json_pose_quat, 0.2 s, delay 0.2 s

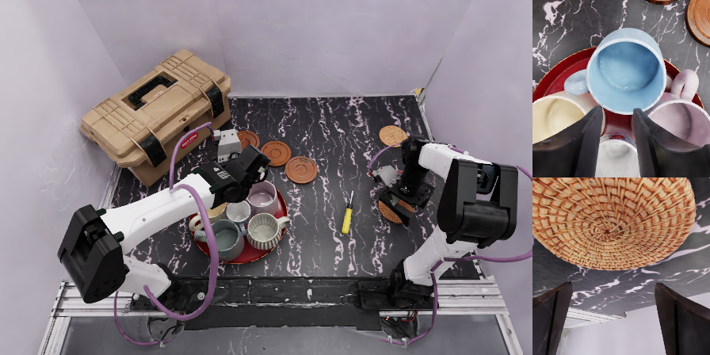R 232 -397 32, -13 -11 -99, 67 -74 0, 77. L 290 134 150, 73 20 -65, 26 -97 0, 28. Camera -126 22 852, 51 2 -86, 0 -100 -3
{"right": {"position": [0.232, -0.397, 0.032], "rotation": [0.030, 0.929, 0.359, -0.079], "gripper": 0.077}, "left": {"position": [0.290, 0.134, 0.150], "rotation": [0.056, -0.901, -0.119, -0.415], "gripper": 0.028}}

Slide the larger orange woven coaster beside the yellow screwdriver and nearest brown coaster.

{"right": {"position": [0.227, -0.400, 0.025], "rotation": [0.032, 0.931, 0.353, -0.083], "gripper": 0.078}, "left": {"gripper": 0.027}}
